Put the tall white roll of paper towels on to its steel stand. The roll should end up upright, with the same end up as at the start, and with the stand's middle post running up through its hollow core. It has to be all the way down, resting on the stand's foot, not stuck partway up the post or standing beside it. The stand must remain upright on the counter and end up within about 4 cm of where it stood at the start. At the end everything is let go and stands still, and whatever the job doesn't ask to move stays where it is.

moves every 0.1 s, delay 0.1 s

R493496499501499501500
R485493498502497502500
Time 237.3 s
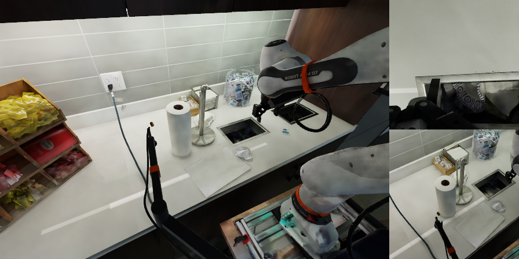C541 R591621410521598504407521470087e619524299

R472487497503496504494
R460480495503495505494
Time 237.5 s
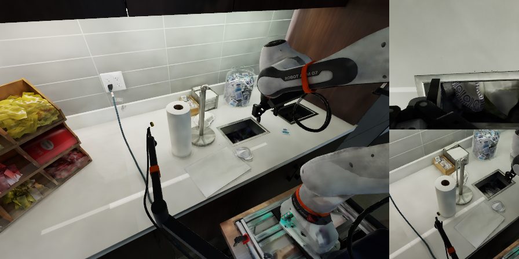C541 R590621410521598505407521469087e619524299

R459478494503496505494
R457475492503496506500
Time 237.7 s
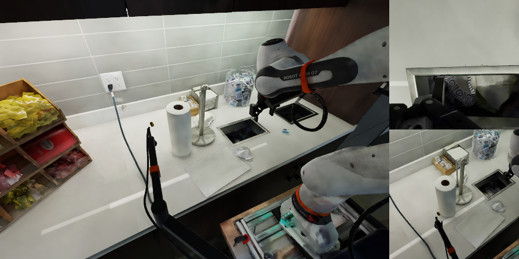C541 R584620410519598507408520466081e620524299

R456475490503497506500
R455474489503497506500
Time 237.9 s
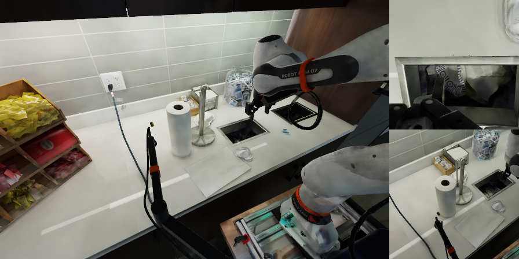C541 R578617410516598509409519464081e620524299

R466478490502498504500
R466478489502498504494
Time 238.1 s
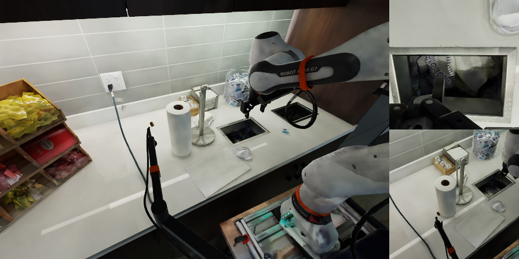C541 R572614409514598511409517462081e620524299

R463477489502498505494
R457476488502497506495
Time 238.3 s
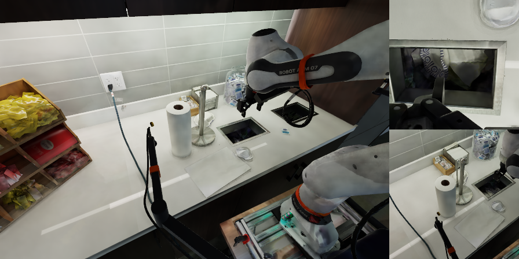C541 R567612409512598513410517460078e620525299

R466480489501498505500
R464480489501497505500
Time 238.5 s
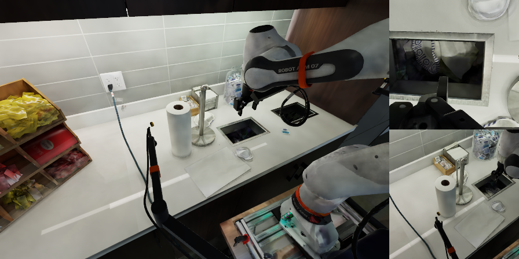C541 R562609408510598515410515459075e621525299

R461480490501497505500
R455478490502496506500
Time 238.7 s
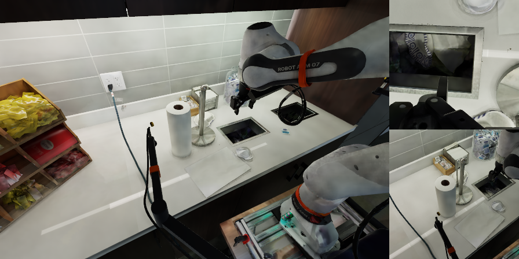C541 R557607407508598517411514457075e621525299

R463483492501498505500
R461484493501497505493
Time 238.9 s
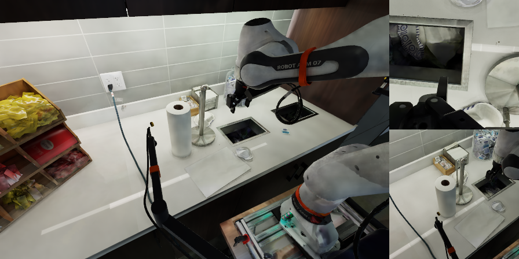C541 R552604406505598518412513455075e621525299

R457484494501497506493
R450483494501496507494
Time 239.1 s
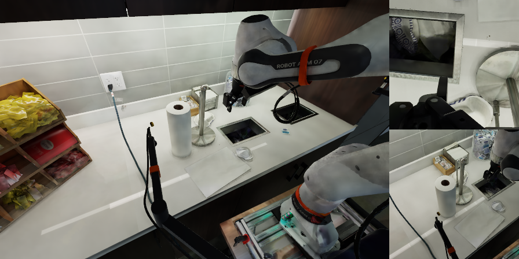C541 R547602405503598520413513453072e621525299

R459486495500497506500
R458486495501497506500
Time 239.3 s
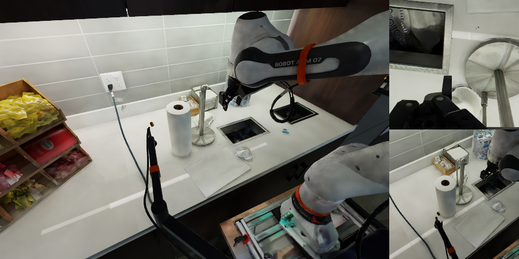C541 R541600404500598522414511451068e620524300

R456485495501497506500
R450484494501496507500
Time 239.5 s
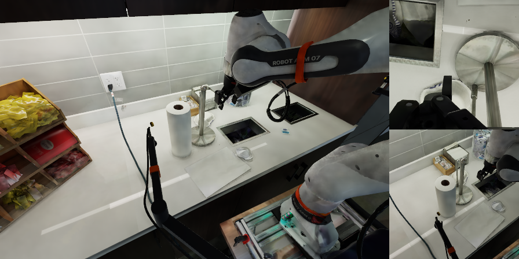C541 R536598404498597523415510449068e620524301

R459487494500497506500
R457487494500497506494
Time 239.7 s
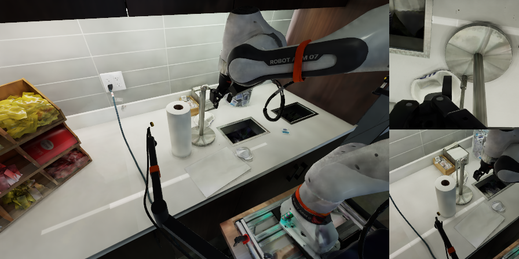C541 R530596403495597524416509447068e619523302

R455486494501497506494
R449484493501496507495
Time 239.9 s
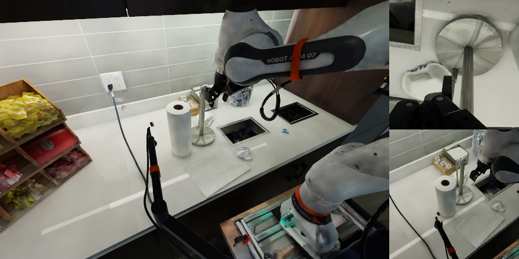C541 R525594402493596525417508445065e618523304

R459487493500497505500
R458488494500497505500
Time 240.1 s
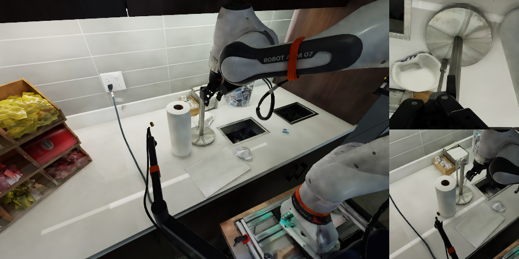C541 R519593402490596527418507443062e617522305

R455487494500497506500
R449486494501496506500
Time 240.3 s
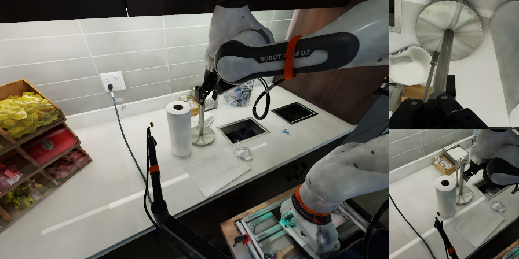C541 R514591401488595527419506442063e615522307

R459489494500497505500
R457489495500497505500
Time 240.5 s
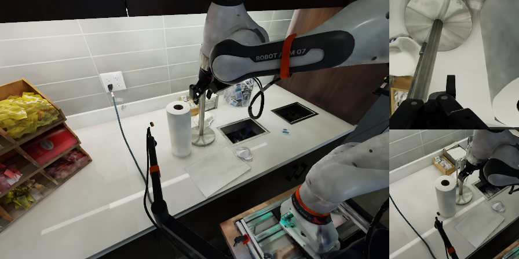C541 R508589400485595528420505440063e614522309

R455489496501497505500
R452488495502497505500
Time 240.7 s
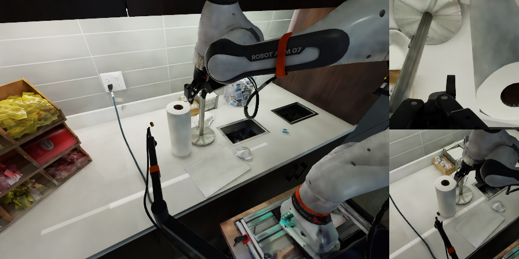C541 R503588399482594528422504438063e612521311

R460490496501498504500
R464491498502498503500
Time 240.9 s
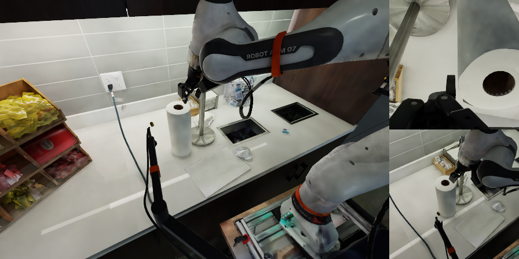C541 R496587398479594528423502436063e610521313

R468491501502498502500
R470491501502498502500
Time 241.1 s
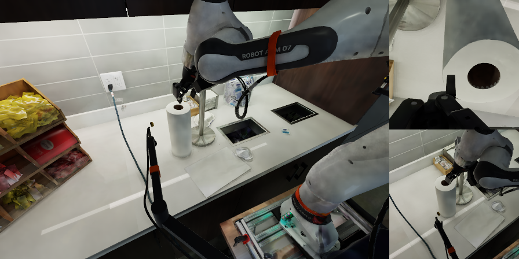C541 R492587397477593528424501435063e608521315

R473492501502499502500
R476493501502499502500
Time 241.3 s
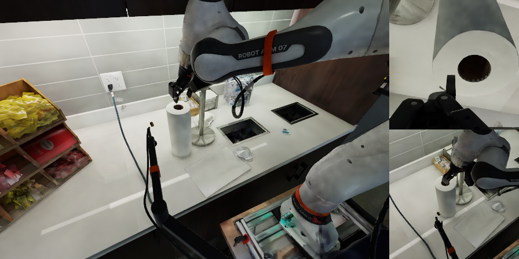C541 R488586397476593528425501434063e607521316

R481494501
R483494501502499502500
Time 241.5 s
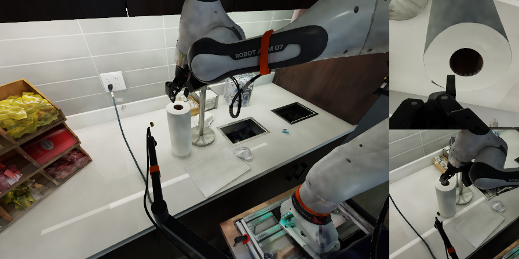C541 R485585397475592529425500433063e606521318

R484494501503499502500
R485494501503499502500
